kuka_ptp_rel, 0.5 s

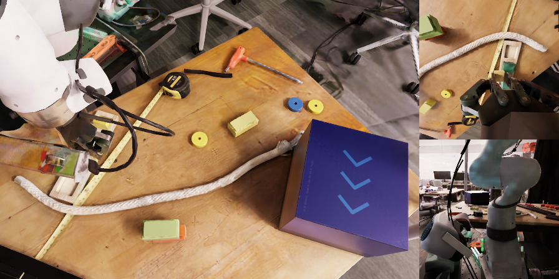R joints -23 2 3 -142 -2 144 -139, 442 -162 62, -1 -2 -100, -87 -49 2, 27. Camera 779 -190 588, -30 35 -89, 75 66 0

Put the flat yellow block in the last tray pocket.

PTP_REL {A1 -3.07, A2 4.31, A3 -2.51, A4 2.72, A5 0.25, A6 1.52, A7 -1.95}
GRIP(0.0)
